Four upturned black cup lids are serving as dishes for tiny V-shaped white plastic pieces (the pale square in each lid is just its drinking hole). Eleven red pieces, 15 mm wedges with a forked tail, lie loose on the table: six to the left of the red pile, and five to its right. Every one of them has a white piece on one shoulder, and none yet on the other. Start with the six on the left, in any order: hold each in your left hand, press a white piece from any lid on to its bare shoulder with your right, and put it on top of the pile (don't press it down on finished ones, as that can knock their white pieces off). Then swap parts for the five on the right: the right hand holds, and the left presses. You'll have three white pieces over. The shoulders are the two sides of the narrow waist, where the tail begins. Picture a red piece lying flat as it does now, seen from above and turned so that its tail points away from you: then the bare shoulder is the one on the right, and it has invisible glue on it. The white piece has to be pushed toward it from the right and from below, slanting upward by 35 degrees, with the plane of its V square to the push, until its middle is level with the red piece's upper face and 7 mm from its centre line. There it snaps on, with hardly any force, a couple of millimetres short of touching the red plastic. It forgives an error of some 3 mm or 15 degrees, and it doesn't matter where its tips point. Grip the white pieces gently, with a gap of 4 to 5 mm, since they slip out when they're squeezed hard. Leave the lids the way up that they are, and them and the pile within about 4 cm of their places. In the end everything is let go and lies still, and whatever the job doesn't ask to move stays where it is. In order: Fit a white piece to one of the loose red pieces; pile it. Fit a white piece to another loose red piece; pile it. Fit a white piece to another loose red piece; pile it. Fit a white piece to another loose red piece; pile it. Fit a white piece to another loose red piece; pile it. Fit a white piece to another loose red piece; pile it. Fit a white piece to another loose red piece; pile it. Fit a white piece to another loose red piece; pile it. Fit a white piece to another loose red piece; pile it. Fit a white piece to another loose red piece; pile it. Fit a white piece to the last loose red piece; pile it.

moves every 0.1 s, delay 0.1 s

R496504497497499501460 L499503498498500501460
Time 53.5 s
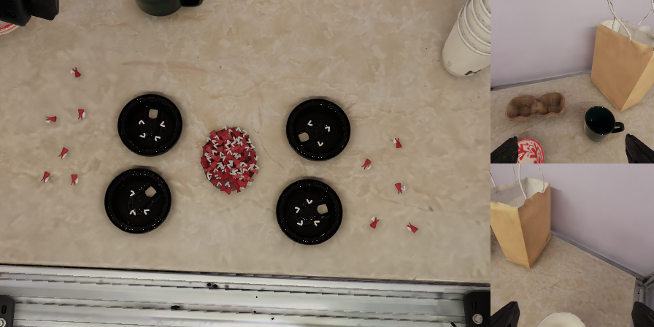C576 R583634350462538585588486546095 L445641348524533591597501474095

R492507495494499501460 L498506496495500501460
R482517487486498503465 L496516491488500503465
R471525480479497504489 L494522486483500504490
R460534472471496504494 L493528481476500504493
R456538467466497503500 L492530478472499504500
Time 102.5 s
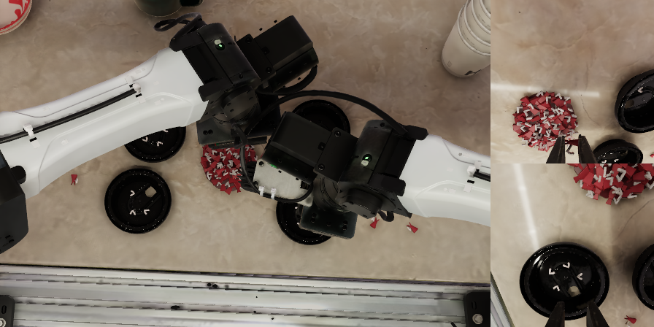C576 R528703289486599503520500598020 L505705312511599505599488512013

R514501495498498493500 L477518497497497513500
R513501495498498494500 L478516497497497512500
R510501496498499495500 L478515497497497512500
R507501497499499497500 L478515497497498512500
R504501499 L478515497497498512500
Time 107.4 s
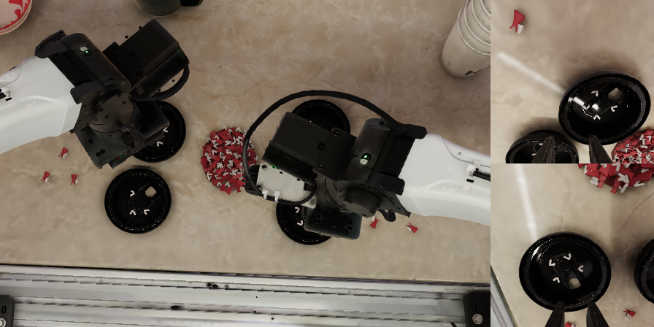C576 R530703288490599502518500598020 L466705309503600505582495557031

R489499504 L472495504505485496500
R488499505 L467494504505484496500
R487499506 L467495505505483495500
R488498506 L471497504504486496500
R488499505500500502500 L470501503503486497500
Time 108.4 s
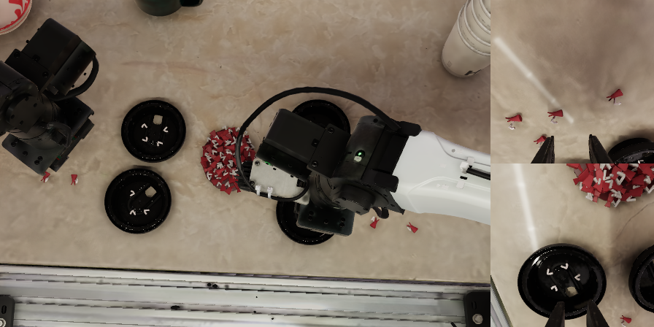C576 R527703289488599503518499598020 L443709309503600507559493581031

R490503504 L492507498499496500500
R491504504500501500500 L494507497498498501500
R492506504499501499500 L495508497497499502500
R492508504 L496508497497499502500
R493508503499500499500 L496509497497499502500
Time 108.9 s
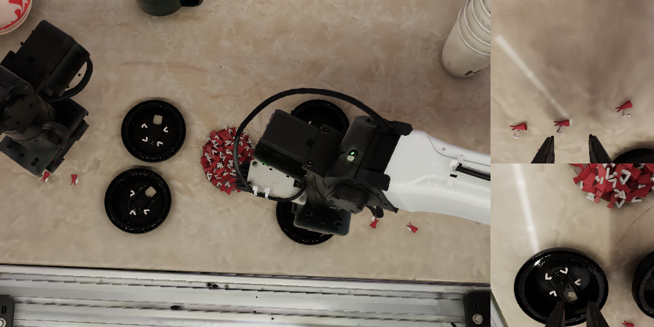C576 R527706290490600502518500598020 L442711308501600505557495582031

R493507503499500499500 L496507497497499502500
R493505503 L497506498
R494505503 L496506497
R493503503 L497505498
R493502503 L497504498
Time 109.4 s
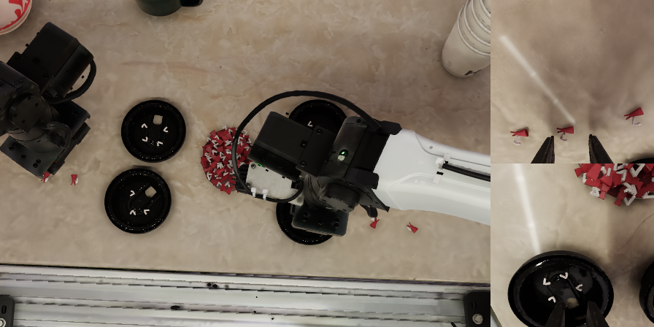C576 R527707290492600501518500598020 L442713308501600504557497582031

R494502503 L497503498
R494502502 L496503497
R494502502 L496503497
R495501502 L496504497
R495499502 L496503497
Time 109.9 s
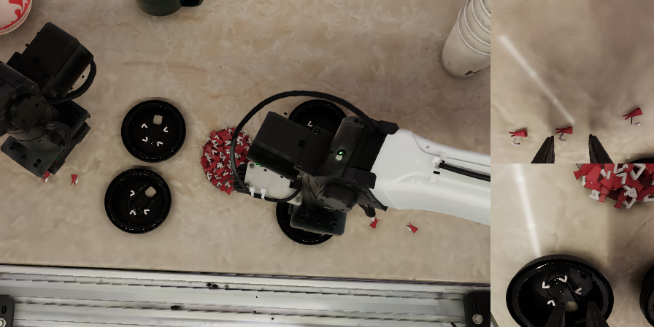C576 R527708290492600501518500598020 L442713308500600504557497582031

R496498502 L497502498
R498498501 L498501500
hold
hold
hold
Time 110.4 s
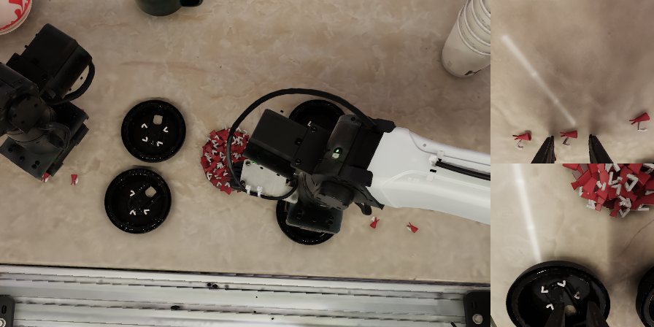C576 R525708290491600502518500598020 L441714307500600503556498583031

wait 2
R502502500499501498500
R502504500498501497500
R503506500498501496500
R504506500498501496500
R505505499498501496500
R505504499498501496500
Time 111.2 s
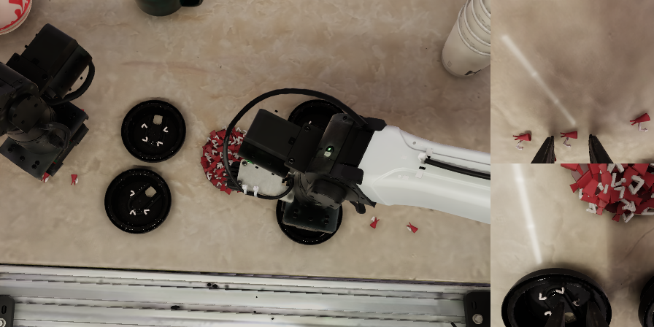C576 R525710291493600501518501598020 L441714307500600503556498583031

R505504499498502497500
R505505499498502497500
R505505499499502498500
R505506499499501498500
R505505499
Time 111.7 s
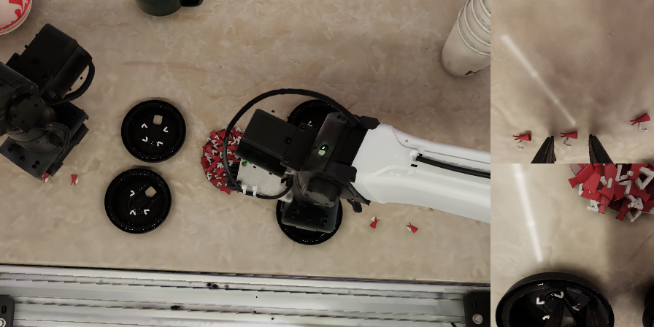C576 R525711291495600500518501598020 L441714307500600503556498583031

R506505498
R506504498
R506504498
R506504498
R506504498
R506504498
R506504498
R505503498
R503502499
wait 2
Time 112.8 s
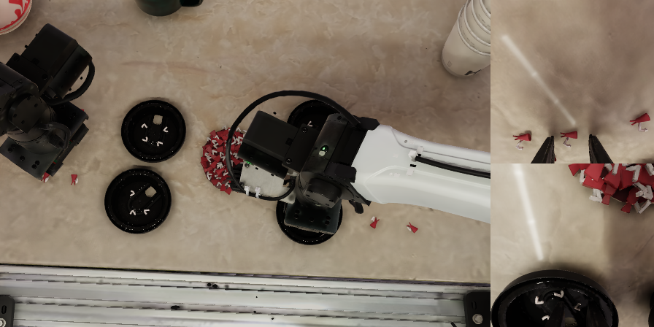C576 R527712290496600499519502598020 L441714307500600503556498583031

hold
R501503500499500499500 L500503499499500501500
R502505499499500498500 L499506498497500502500
R502507499 L499508497497500502500
R501506499499500498500 L499507498497500502500
R500505499 L500504498
R501505499 L499504498
R500505499 L499504498
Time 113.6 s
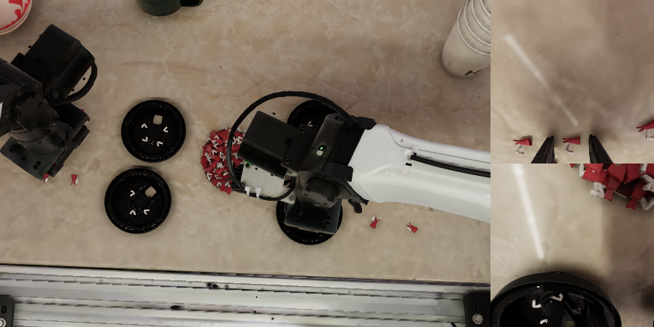C576 R527713290497600499519502598020 L441715307498600501556500583031

R500505499 L499505498
R500505499 L500505498499500501496
R501505499 L499505498
R501505499 L499505498498500501493
R501505499 L499505497498500501495
R501505499499500498486 L499505497498500501484
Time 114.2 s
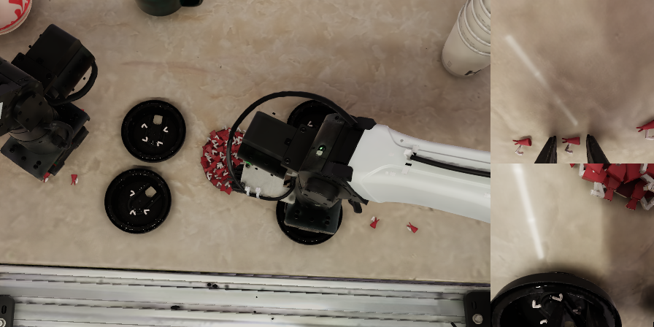C576 R527713290497600499519502598020 L441715307498600501556500583025

R501505499499500498486 L498505496498500501486
R501505499499500498492 L498505496498500501491
R501505499 L498505496
R501505499 L498505496
R501505499 L498505496
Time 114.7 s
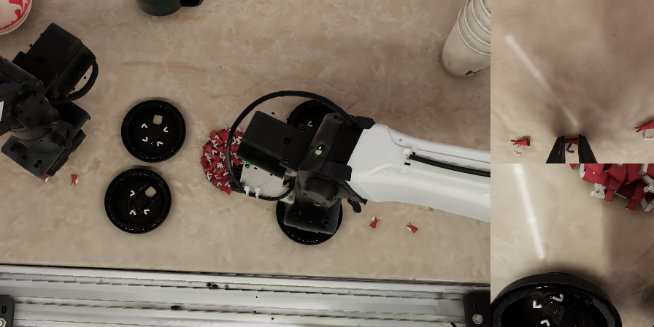C576 R527713290498600498519502598005 L441715307498600501556500583013

R500495500 L499495497499500500500
R500486500500500500500 L499485497
R500468500 L500466498
R500451500 L500448499
R497445503501501503500 L504444501503504498500
R495445505502503507500 L504448499504507496500
R497457508502508512500 L510465497506519493500
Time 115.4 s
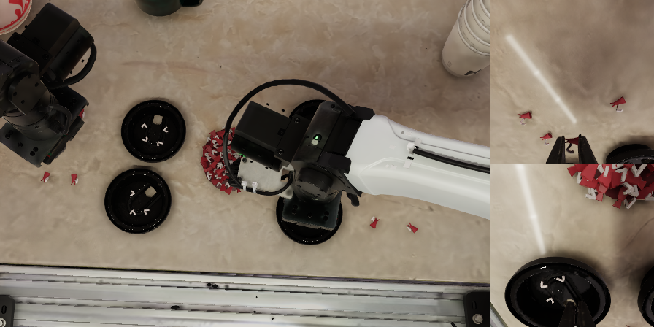C576 R526705291499600497520503598005 L442704310499600503557498582013

R496467512502512517500 L518477500509531491500
R491473519502517523500 L532483507516546487500
R488478522502520528500 L542485512522556484500
R481478526502522533500 L549486515529563484500
R476476528503522536500 L553485519533566484500
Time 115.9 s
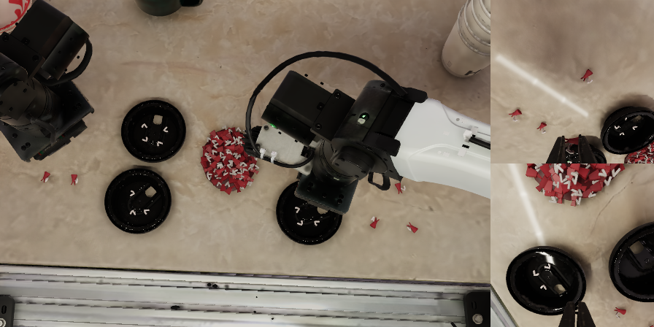C576 R529701297482598499540508591005 L449702312512599512586483549013

R472473530503521538500 L556482522538567485500
R469471531503519539500 L558479524542568485500
R469469532504518539500 L559477525547567487500
R469466533504517540500 L560475524551567488500
R469464533505515540500 L562473525555565490500
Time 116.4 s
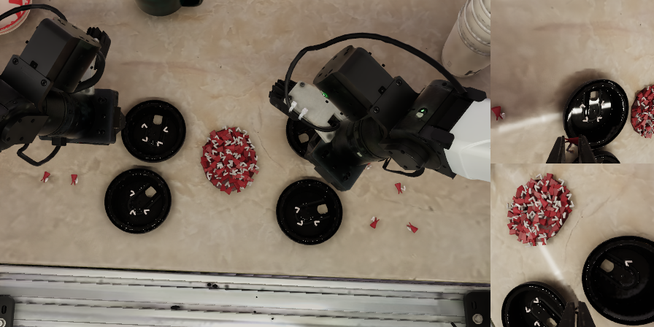C576 R527702306452588508559525577005 L465703317540588527590469470013

R469461534505514541500 L562472525558563491500
R469459535506512541500 L562474524561561493500
R469456535507511541500 L561475522564559494500
R469455535508509541500 L561472521568556494500
R470457535508508540500 L562467520572554494500
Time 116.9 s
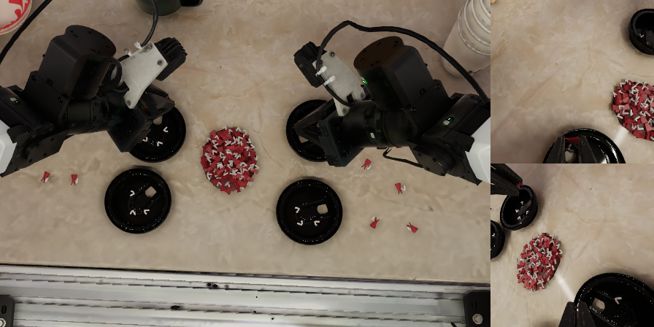C576 R522699316427565521561547564005 L483704325566567536546503411013

R470462533508506537500 L560465518570548494500
R469464532508504534500 L558463516568543494500
R468463527509502529500 L550461513557534493500
R468463523510501524500 L545457512547526491500
R473462517510500518500 L535454509534518490500
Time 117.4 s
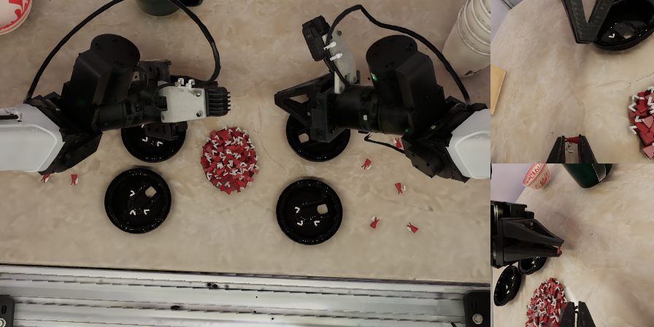C576 R516701325415544528552563558005 L497706329582546534504555417013

R476461514510499515500 L527458505524513490500
R480460511511498512500 L520464501516509492500
R484463509510498511500 L516469499512508493500
R486467506509498509500 L515472498509507493500
R487469505509497508500 L514473498508506493500
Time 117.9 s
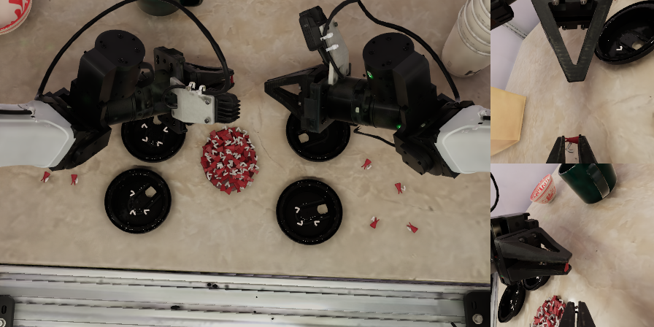C576 R513699328413538531549565558005 L501702331585539535500566425013

R487470504508497508500 L514473498508506493500
R487470504508497507500 L512476499507505494500
R489473504508498507500 L508482499505504496500
R492480501506498505500 L504488499503502498500
R495487499504498503500 L501493500
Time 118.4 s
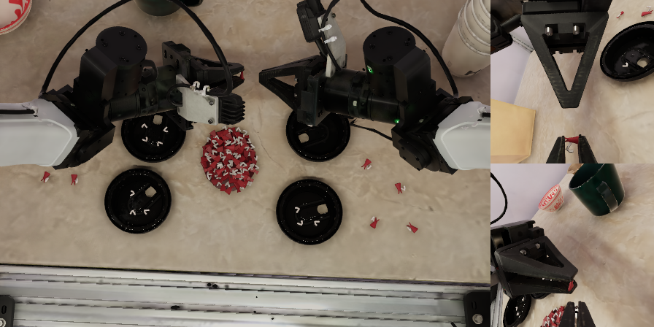C576 R511694330411532532545564562005 L504697330589532532500571429013

R497492498 L499495500
R499494499 L499495500
R500495500 L499495501
R500496500 L499495500
R500496500 L499497500
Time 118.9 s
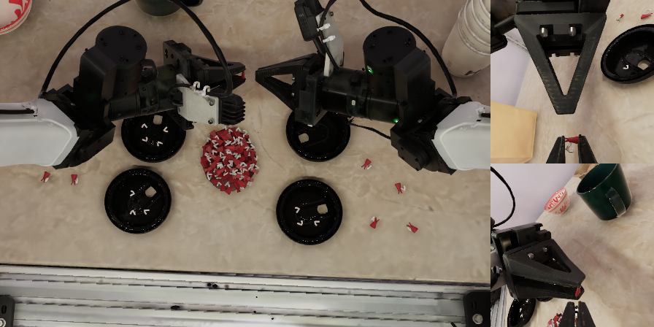C576 R510692329410531531543564564005 L504696330589532532500571430013

hold
L499503500
L499504500
R501503500 L499504500
R501503500 L499504500
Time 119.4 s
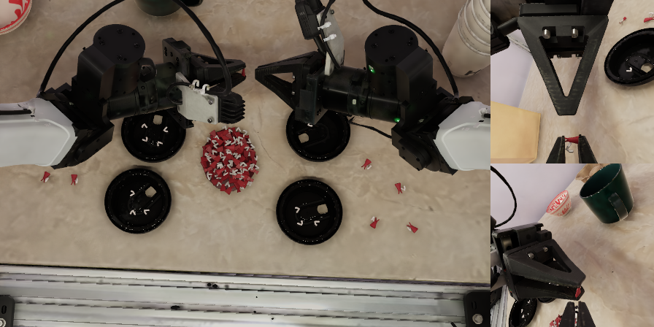C576 R510691329410530531543563565005 L504695330590531532500572430013

R501502500 L499504500
R501503500 L499504500
R501502500 L499503500
R501502500 L499503500
R501502500 L499502500
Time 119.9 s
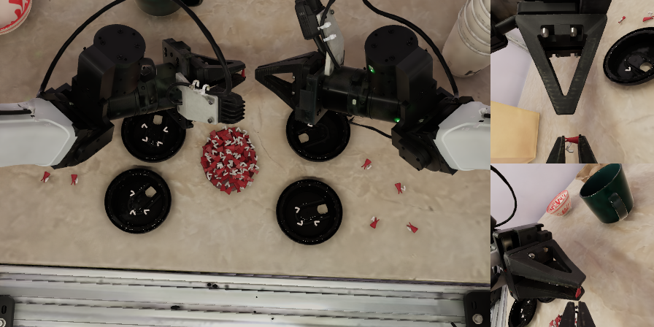C576 R510691329410530531543563565005 L504695330589532532500571430013

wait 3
R499501500
R498501500
R497502500
R496502500
R496502500
R496503501
R496504502
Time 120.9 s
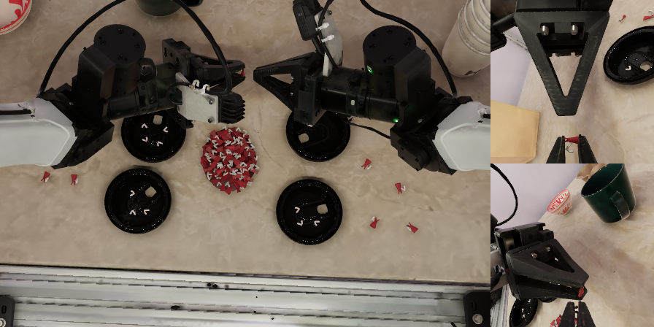C576 R509691329410530530543563565005 L504695331589532532500571430013

R496505502
R496507503
R496509502
R497510503
R498511502498502499500
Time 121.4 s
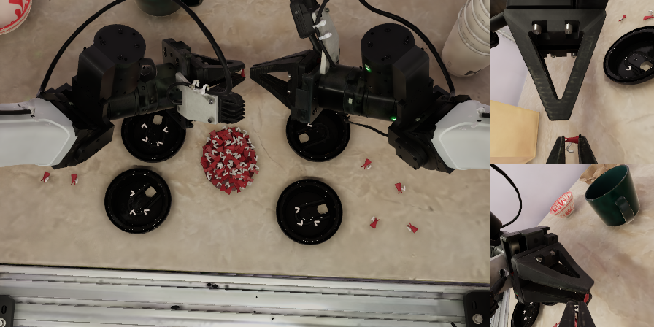C576 R508689329409529530542563566005 L504695331589532532500571430013

R499512502498502498500
R499512502498502498500
R499512502498502498500
R499511502
R500507501
